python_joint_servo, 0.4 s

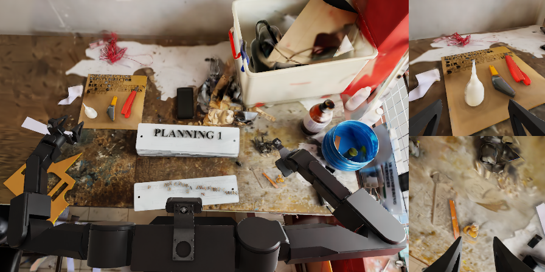R joints -49 83 68 -117 -76 2 64, 314 -368 112, 17 10 -98, 59 -80 2, 33. L joints 10 -61 -9 70 57 -34 -5, 489 496 123, 90 -35 -25, -36 -93 0, 75. Camera -7 -44 1234, 37 -1 -93, 1 -100 1
right.servo_j([-0.861, 1.454, 1.188, -2.041, -1.322, 0.032, 1.113])
right.gripper.move(0.033)
left.servo_j([0.179, -1.060, -0.164, 1.215, 0.992, -0.593, -0.089])
left.gripper.move(0.075)

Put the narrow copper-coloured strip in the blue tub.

right.servo_j([-0.664, 1.351, 1.101, -2.091, -1.212, -0.023, 1.129])
right.gripper.move(0.027)
